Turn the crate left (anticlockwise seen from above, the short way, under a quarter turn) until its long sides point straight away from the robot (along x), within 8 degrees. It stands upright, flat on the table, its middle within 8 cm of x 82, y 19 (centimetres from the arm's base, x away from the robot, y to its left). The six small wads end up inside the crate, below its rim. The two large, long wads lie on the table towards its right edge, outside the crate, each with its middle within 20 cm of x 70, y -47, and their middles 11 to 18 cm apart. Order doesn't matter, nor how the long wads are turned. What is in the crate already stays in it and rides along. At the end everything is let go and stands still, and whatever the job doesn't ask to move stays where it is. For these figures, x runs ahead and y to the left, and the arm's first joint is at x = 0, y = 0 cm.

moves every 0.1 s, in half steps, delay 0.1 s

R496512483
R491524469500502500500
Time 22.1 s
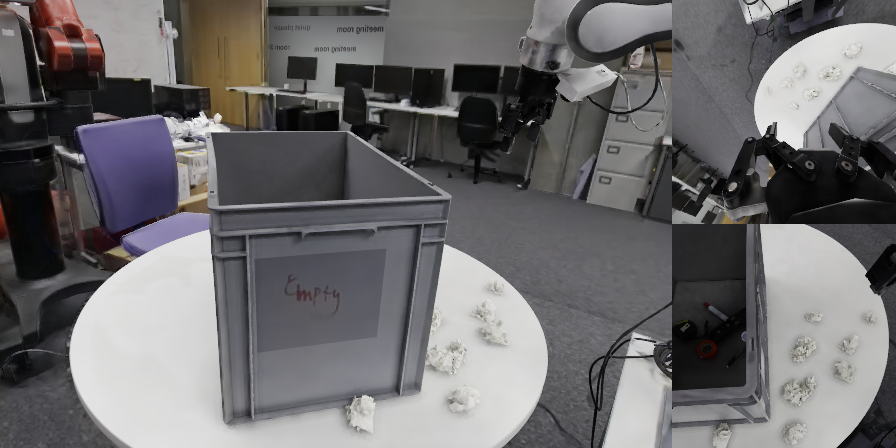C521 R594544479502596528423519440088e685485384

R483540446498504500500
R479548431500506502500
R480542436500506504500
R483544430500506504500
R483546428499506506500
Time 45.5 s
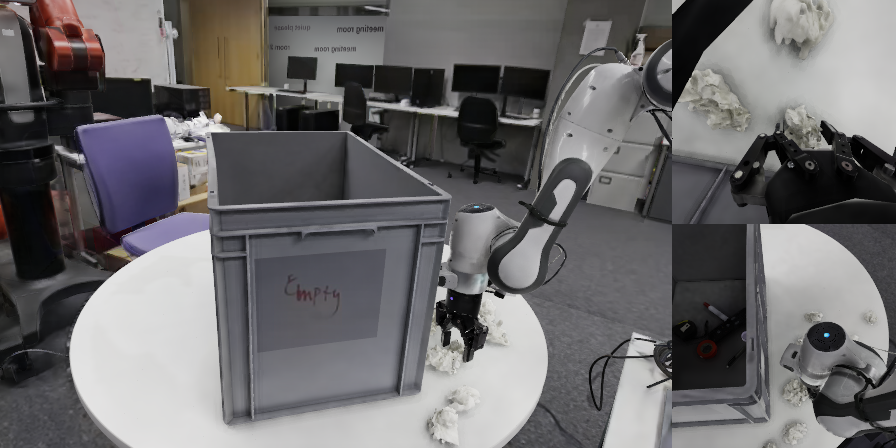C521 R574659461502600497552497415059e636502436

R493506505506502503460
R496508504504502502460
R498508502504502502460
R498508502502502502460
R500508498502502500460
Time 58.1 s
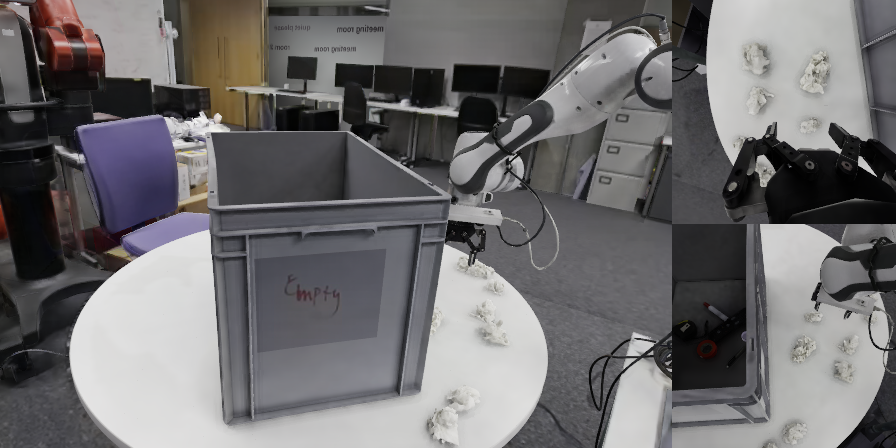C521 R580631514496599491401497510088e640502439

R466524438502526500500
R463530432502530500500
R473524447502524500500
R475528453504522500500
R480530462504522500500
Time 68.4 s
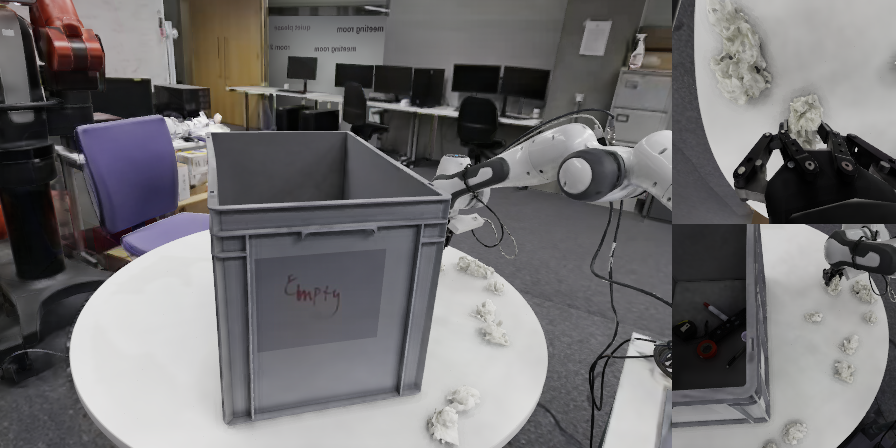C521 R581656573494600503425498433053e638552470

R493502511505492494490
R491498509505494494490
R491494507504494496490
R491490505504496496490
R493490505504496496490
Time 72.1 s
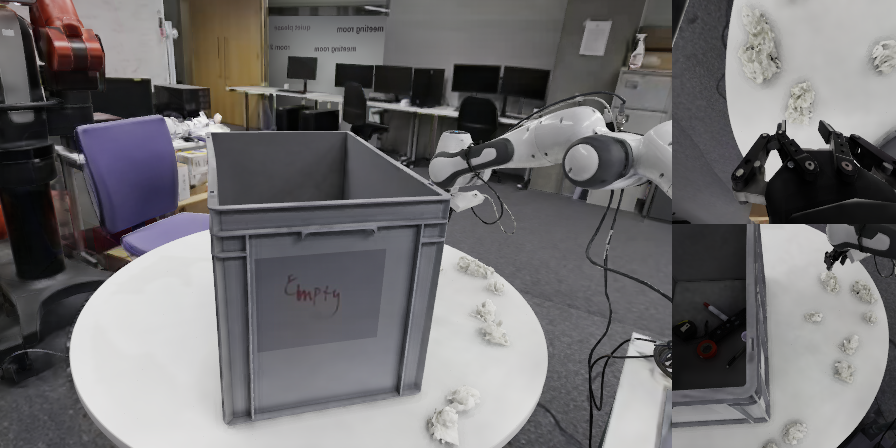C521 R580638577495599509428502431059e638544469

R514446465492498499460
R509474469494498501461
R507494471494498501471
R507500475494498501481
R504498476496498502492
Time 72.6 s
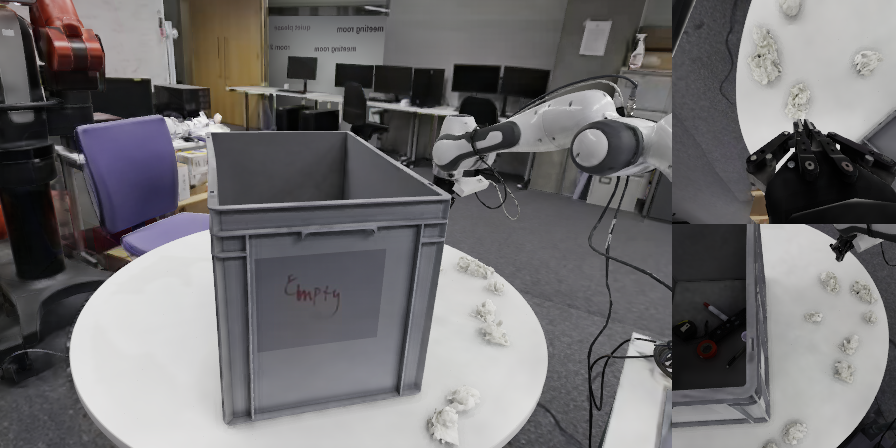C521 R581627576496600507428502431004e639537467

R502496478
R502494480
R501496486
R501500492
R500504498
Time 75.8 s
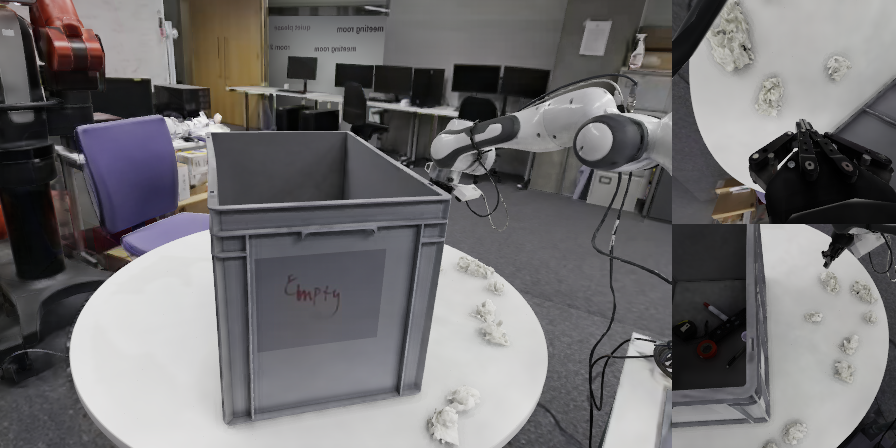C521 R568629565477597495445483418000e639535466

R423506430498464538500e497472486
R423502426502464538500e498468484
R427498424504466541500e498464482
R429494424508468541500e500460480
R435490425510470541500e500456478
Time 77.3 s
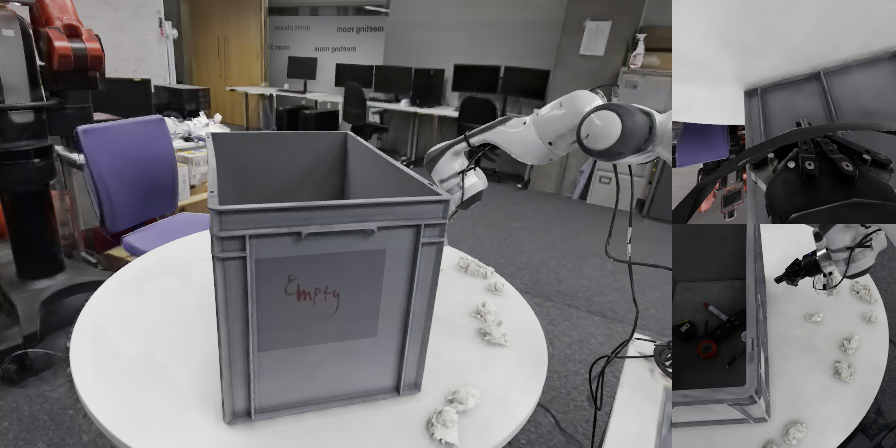C521 R529628538419557486507486401000e636530462

R505504454519500508500e502460478
R508504457516500504500e504460478
R512506459514502501500e504462480
R516504463510502499500e506464481
R517504468506502497500e506466483
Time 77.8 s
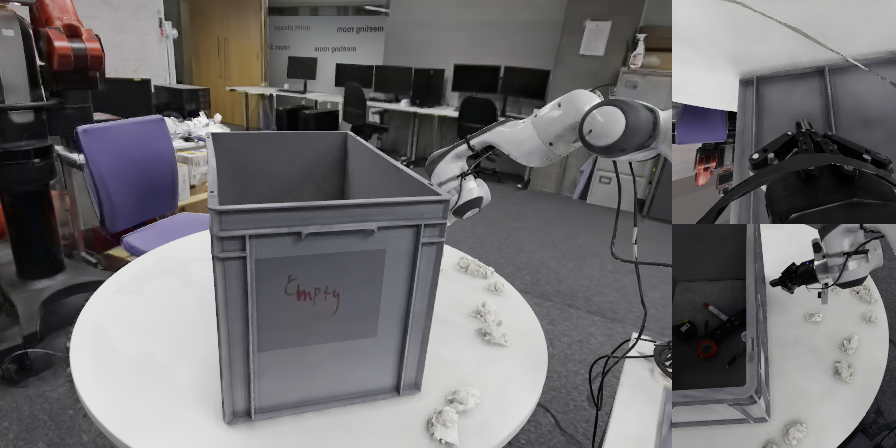C521 R526628534414550492508498400000e636528461

R519504472505502494500e506468484
R519502474503502492500
R519502476501502492500
R519502476501502492500
R517502476499500492500
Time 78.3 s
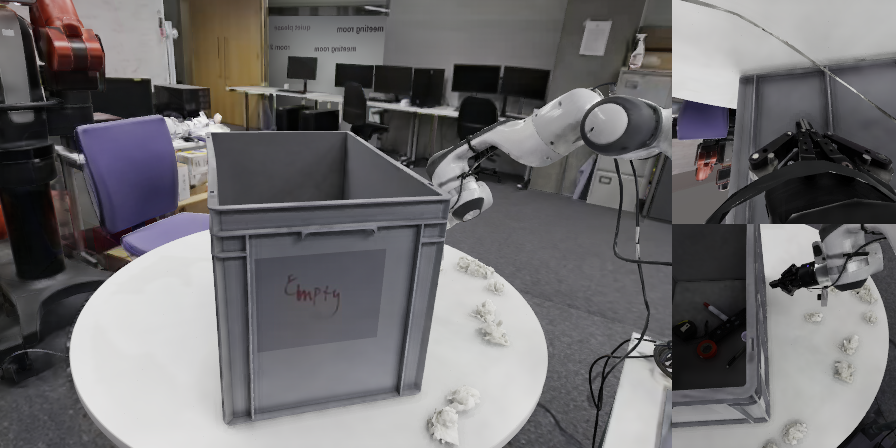C521 R526628534413549494507500400000e636527460

R515506475499500494500
R512510481
R507512489
R502510496
R500506502
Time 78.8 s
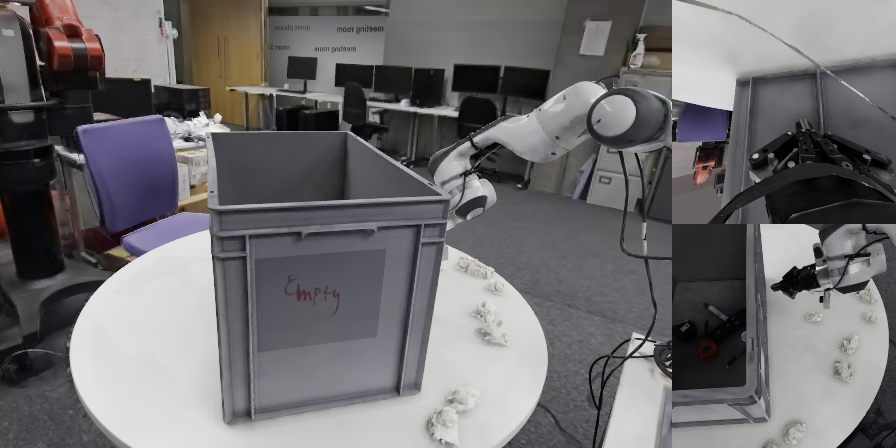C521 R528628530415552494507500400000e636524458

R497502506
R497500506
R497500506
R497500506
R497500506
R497500506
R497500506
R497500506
R497502506
R498504504
R498504504
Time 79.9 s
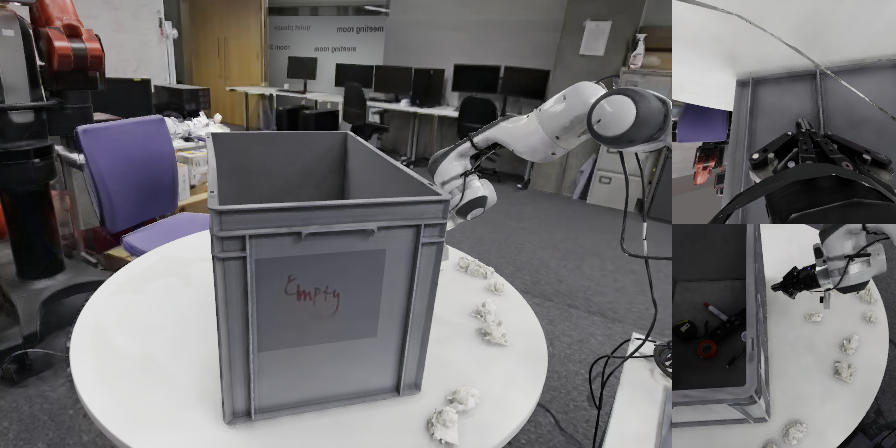C521 R528628530415552494507500400000e636524458

R498504502
hold
hold
hold
hold
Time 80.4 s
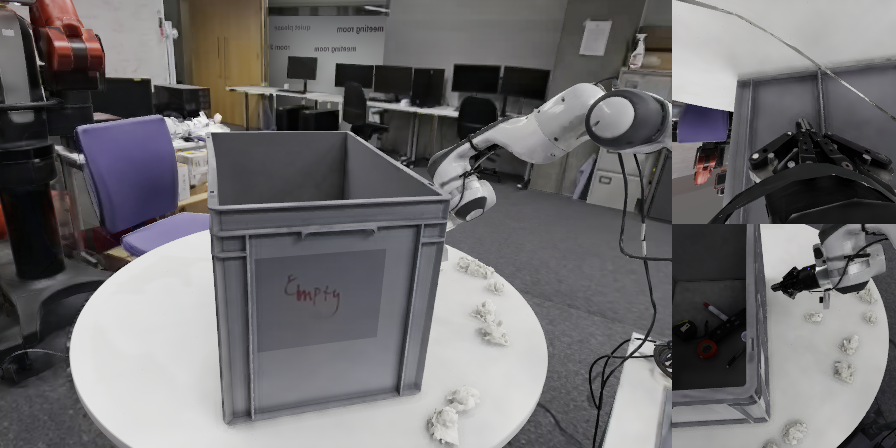C521 R528629531415552494507500400000e636524459

hold
R488498495
R477498492
R467500489
R461500486
R459502488
R461504490
R465504490
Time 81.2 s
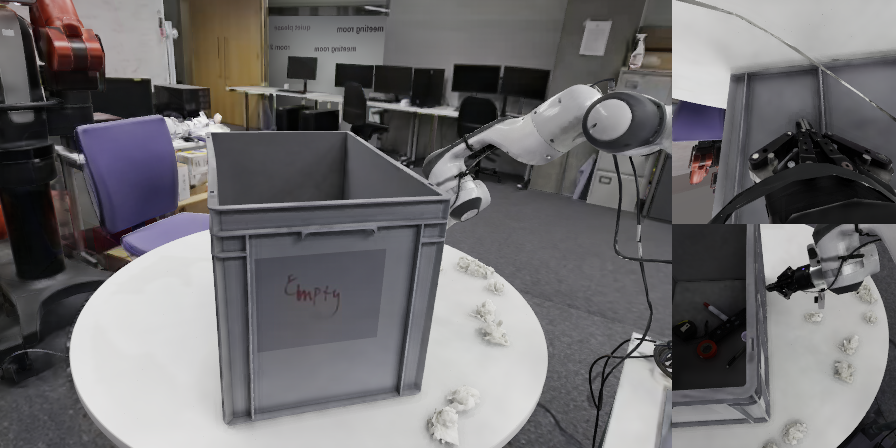C521 R523628529414551493509501400000e634526458

R467504489
R469504487498506498500
R467502485498506498500
R460500476
R451500467
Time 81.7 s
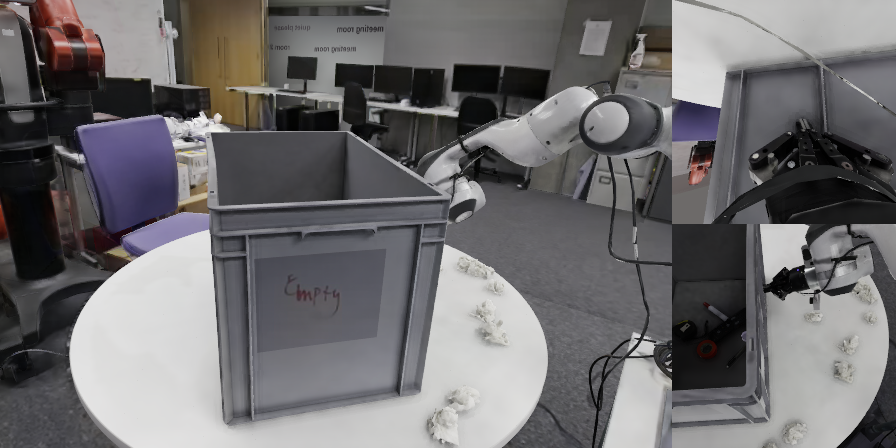C521 R520629528414551493508501400000e633527458

R441498466
R431498467
R423496468
R417496469
R415496469494498501500
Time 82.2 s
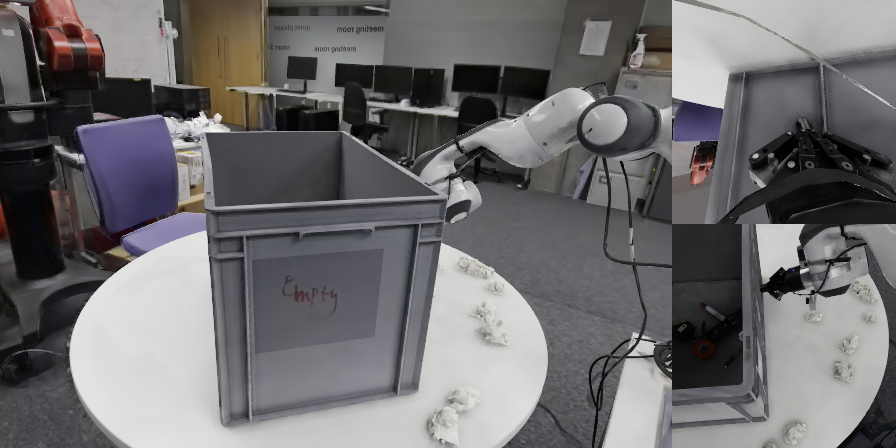C521 R518629528415552496507502400000e631527457

R414496471
R416498473
R420498476
R422498476
R424498478
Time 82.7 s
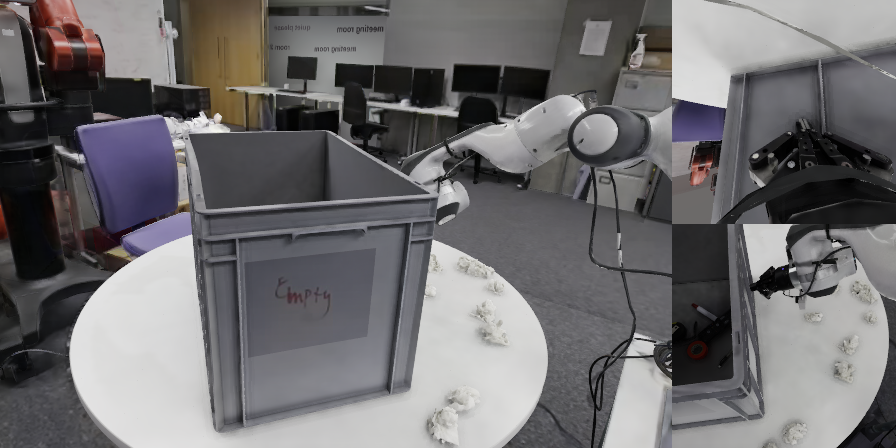C521 R508629527414551495506501400000e627532457

R424498478
R424500478
R422500478
R422500478
R422498478
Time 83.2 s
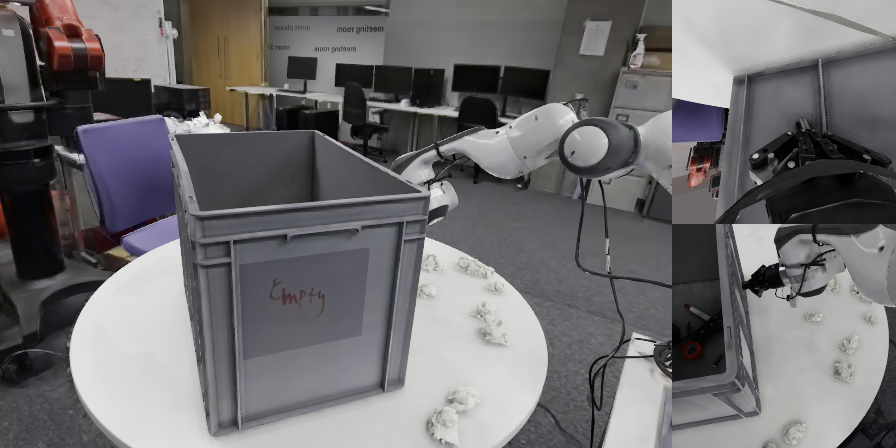C521 R501629527414551495506501400000e623537456

R422498478
R424498478
R424498478
R424498478
R424498478
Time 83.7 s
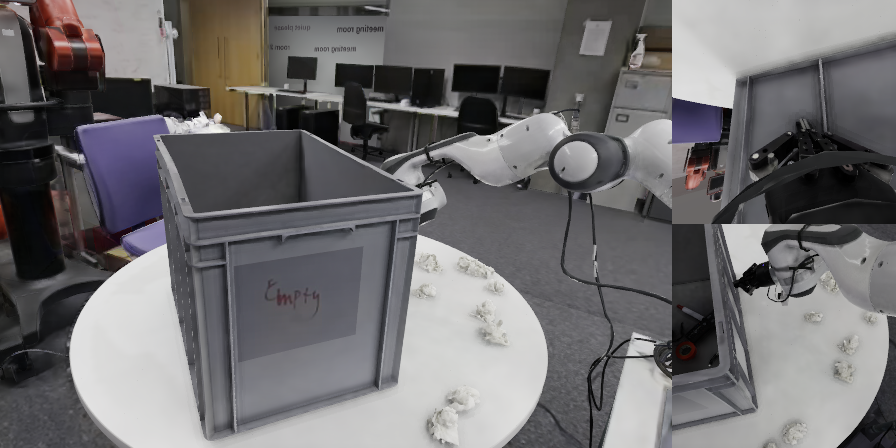C521 R494629527414551495506501400000e619543455

R422498478
R422498476
R458498494
R495498510
R516496516
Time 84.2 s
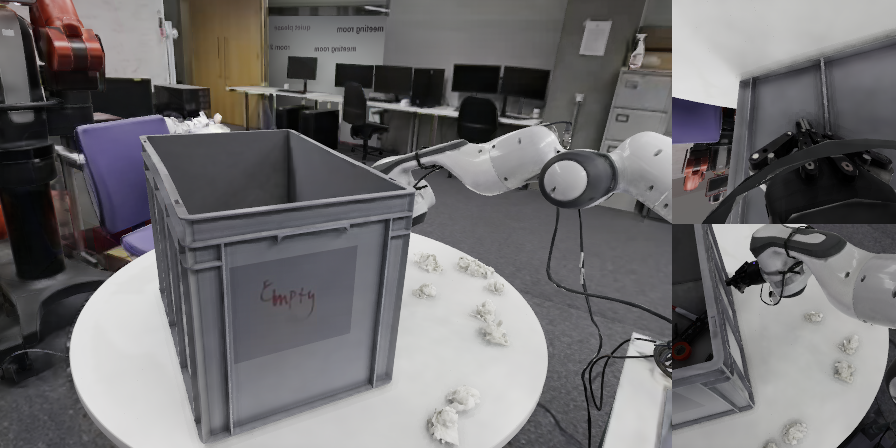C521 R487629528415552495506501400000e615550454

R556472524
R589448531
R594414510499494494500
R587388479499490490500
R576366445499486486500
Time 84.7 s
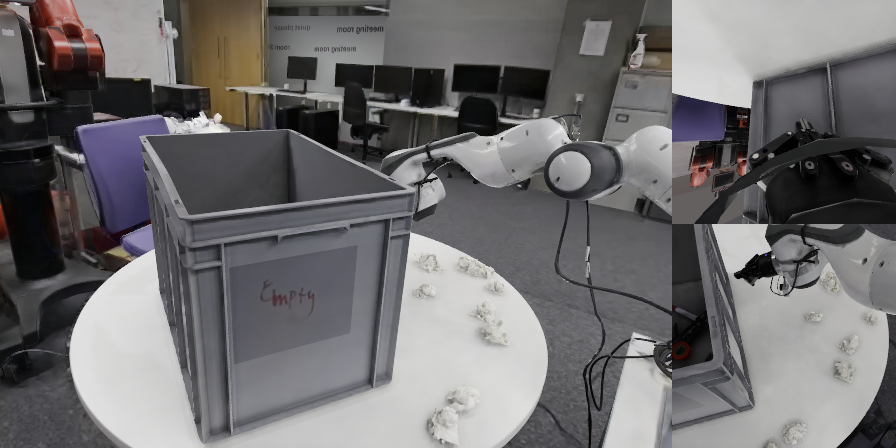C521 R496623535414550495506500400000e620545456

R572358423502484480500
R577358411500486476500
R568402427498490478500
R572406425498492478500
R574406423498492478540
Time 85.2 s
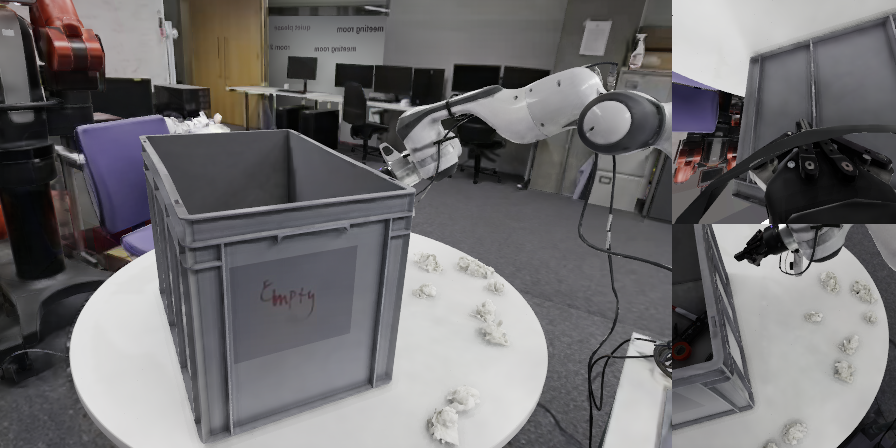C521 R503597529417555490514503401000e627522450

R575392417498490478540
R575374411498490478540
R574364405498492476540
R572366401500492476539
R567370396500492476529
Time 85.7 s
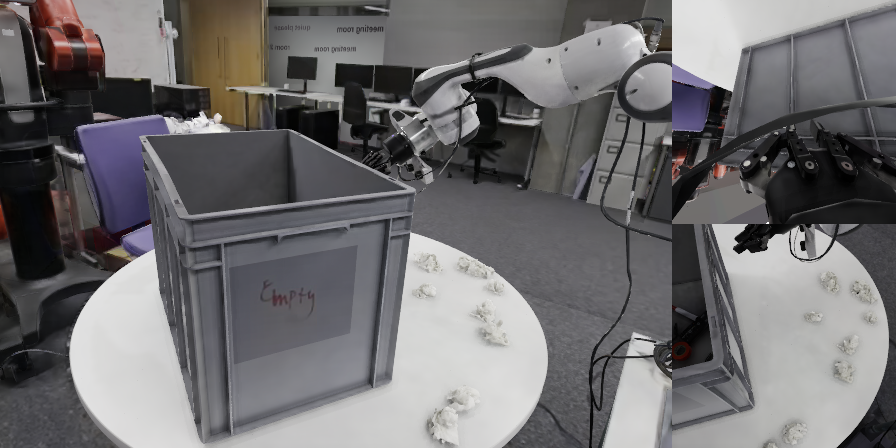C521 R510575518423562485521502402037e635506440

R560378389500492476520
R554384385500494476510
R539396377502494476500
R525404370502494476500
R513430377502494478500
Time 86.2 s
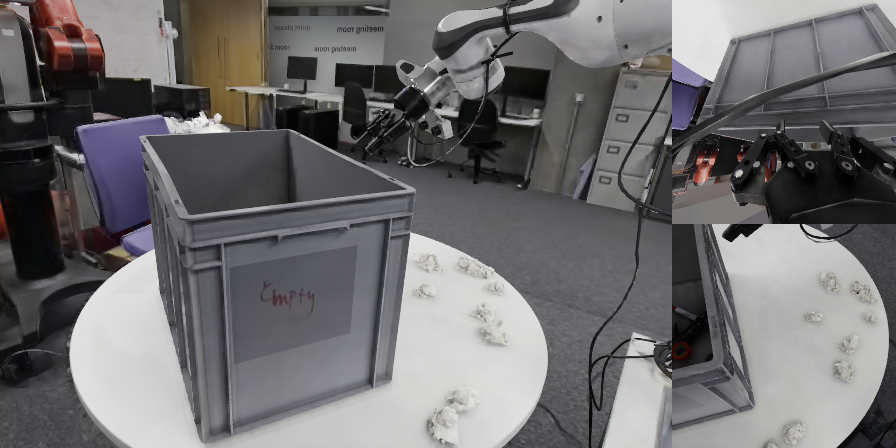C521 R515550500430569482528502404062e643494427

R503452388502496480500
R498468399502496482500
R501486428502498484500
R497490429501498486500
R489492429501500486500
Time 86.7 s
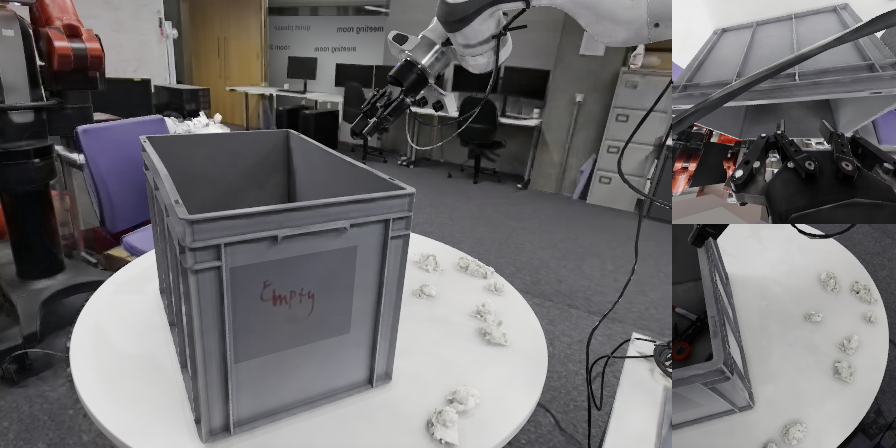C521 R512540482436574479533502406062e646491419

R482488418502498484500
R487488430501500486500
R481486430503500488500
R477488429503500488500
R470490423503498486500
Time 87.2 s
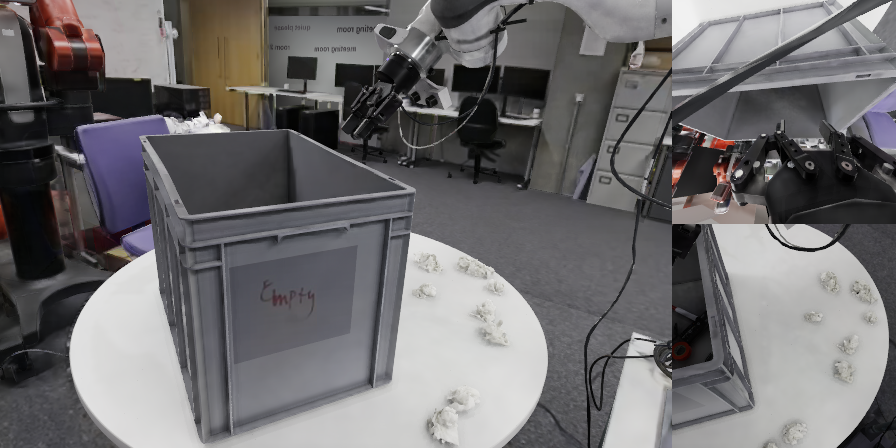C521 R507539469441578478536501407062e645490417

R476492437503500488500
R470494437503500488500
R466498438503500488500
R457500431503498488500
R464500444503500490500
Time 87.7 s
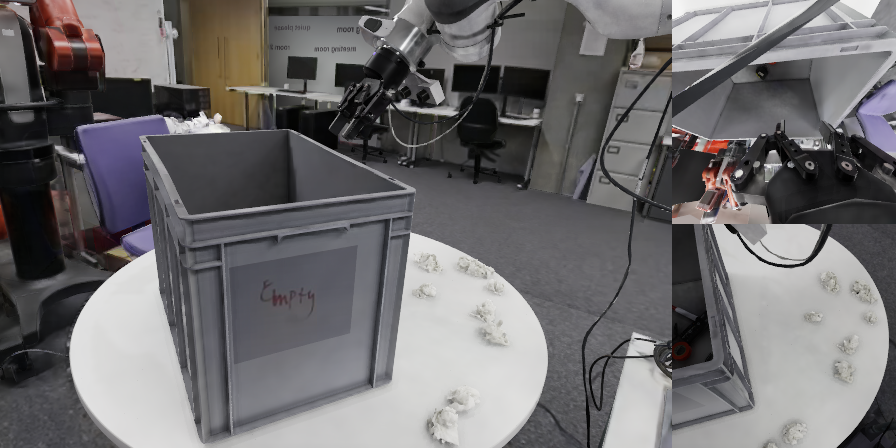C521 R500537454445581478539500408062e643491414

R460502442503500490500
R460502440503500490500
R453502431503500488500
R462502444503500490500
R458502441503500490500
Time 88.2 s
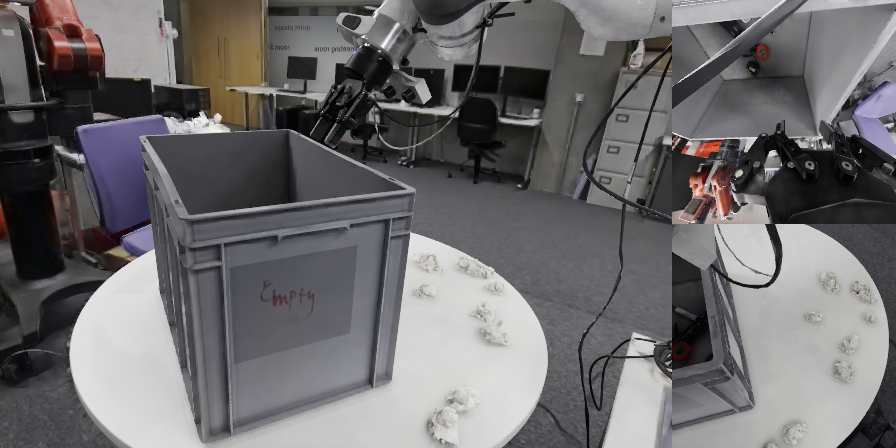C521 R493538441449583477541500409062e638493413

R456504439503500490500
R453504431505500490500
R460502444505500492500
R458504439505500492500
R456504439503500492500
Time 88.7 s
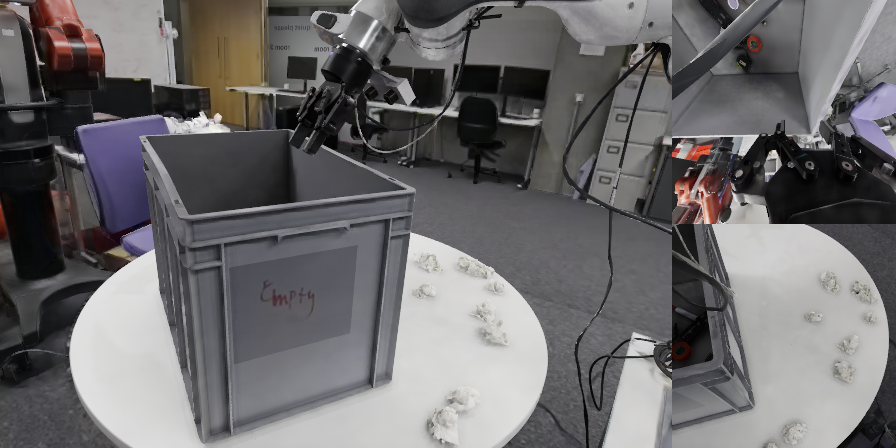C521 R485539428452585477544500410062e631496412

R451504431505500490500
R457502445505500492500
R455502445505502492500
R459502450503502494500
R461502452503502494500
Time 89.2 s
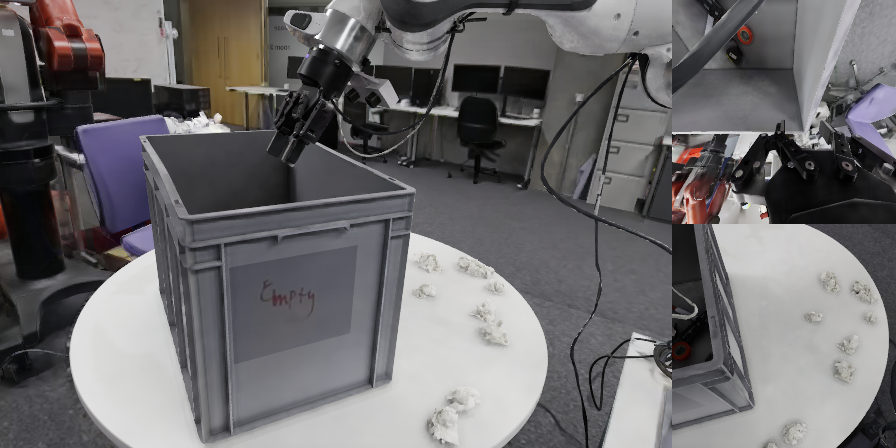C521 R478540416456587476546499411062e624500410

R464502456505502494500
R473500469504502496500
R476498475504504496500
R482498480502504496500
R486496482502504496500
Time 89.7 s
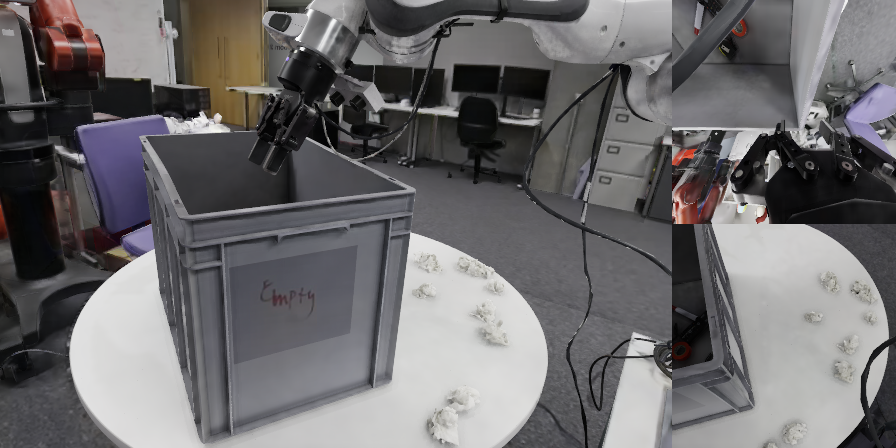C521 R473541408457587476547499412062e619505409

R486496484504504496500
R486498484504504496500
R488498485504504496500
R488498483504504496500
R489498489504504496500
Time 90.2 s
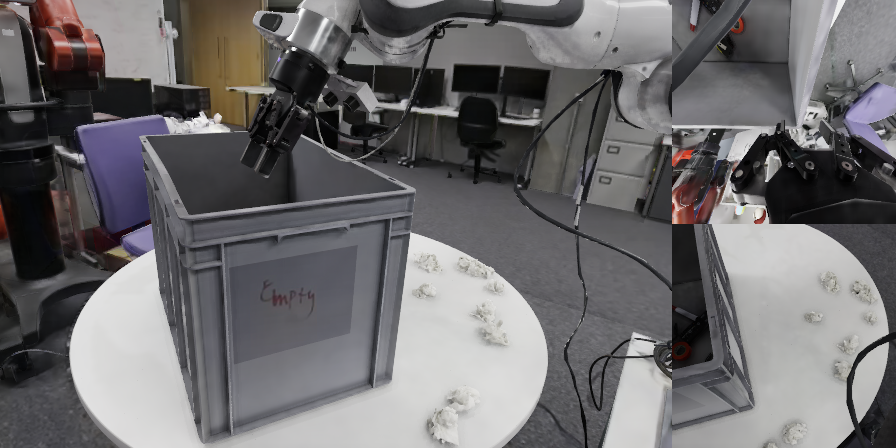C521 R471542405458588476548499412062e616507408

R493496493504504498500
R496496498502504498500
R498496502502506498500
R498494502502506498500
R500494502502506498500
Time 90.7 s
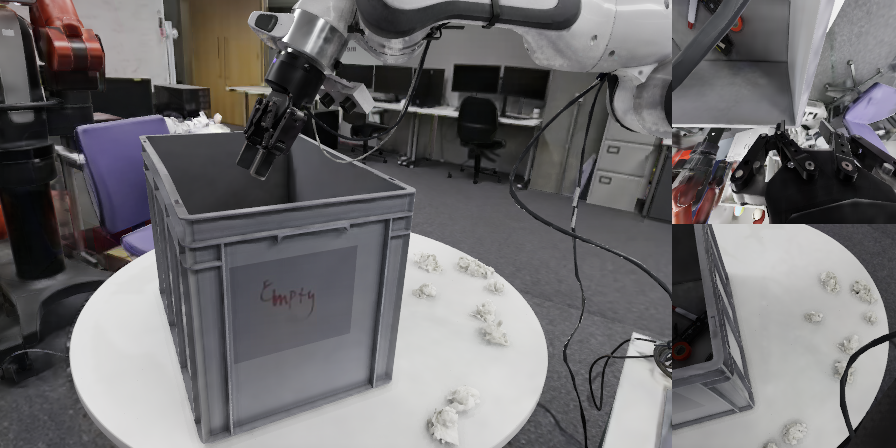C521 R470542404458588476548499412062e615509408

hold
hold
hold
hold
hold
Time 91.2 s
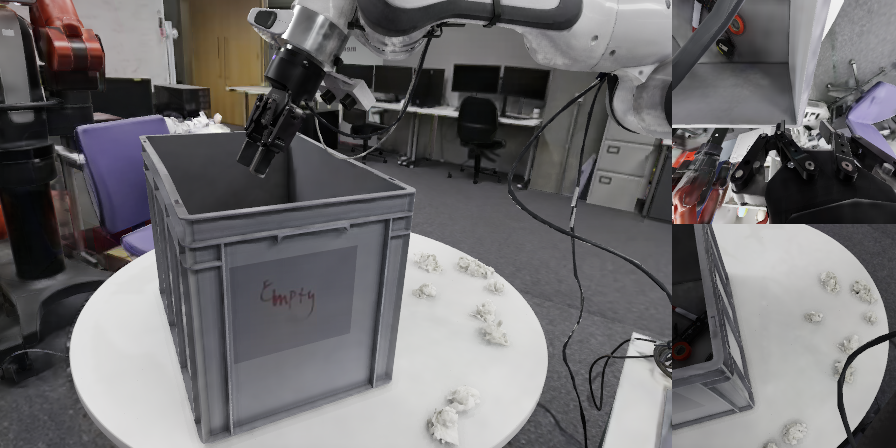C521 R470541404458588478546500411062e614509407

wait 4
R489520491
R478542482
R467562472
R457572469
R449578471
R446580476501504506500
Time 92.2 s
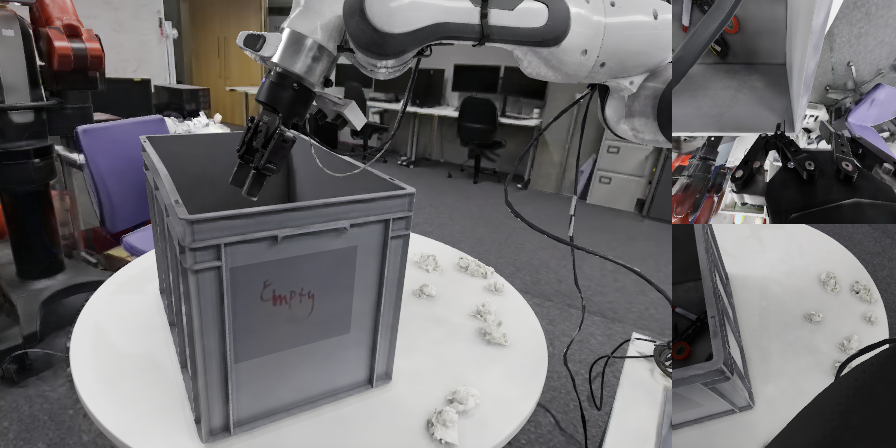C521 R467550400460589477547498412062e612512407

R448576481501504506500
R461550490501504506460
R472524497502502504460
R481502504502502504460
R487492507502502504460
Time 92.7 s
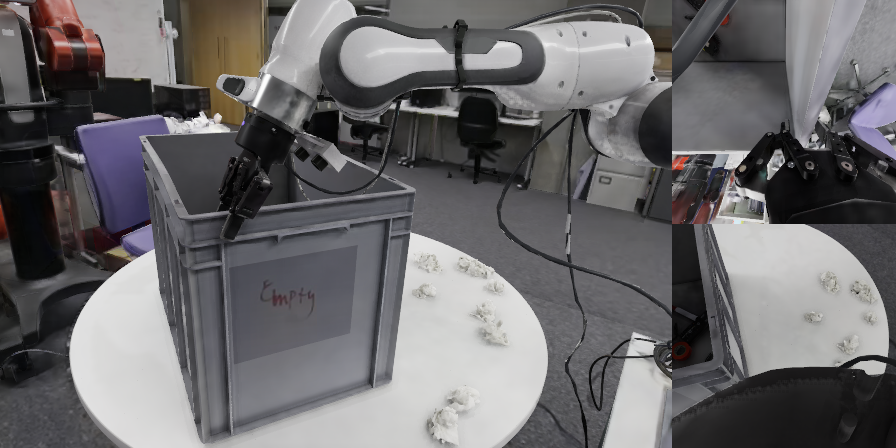C521 R461562396460589477546498411043e607518405

R491492505502502504462
R495496506502502502472
R495500506502502502482
R495500508502502502484
R495500508502502502484
